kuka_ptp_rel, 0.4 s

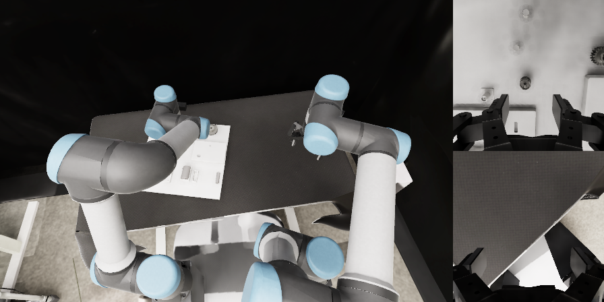R joints -205 -117 116 -89 -91 18, 323 -254 306, -2 0 -100, -68 -73 1, 85. L joints -197 -66 105 -129 -90 -4, 591 214 64, 0 1 -100, -22 -98 -1, 46. Camera -118 43 1085, 51 -3 -86, -10 -99 -2

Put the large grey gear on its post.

L: PTP_REL {A1 -6.43, A2 6.63, A3 -9.62, A4 3.03, A5 0.03, A6 -6.43}
L: GRIP(45.7)
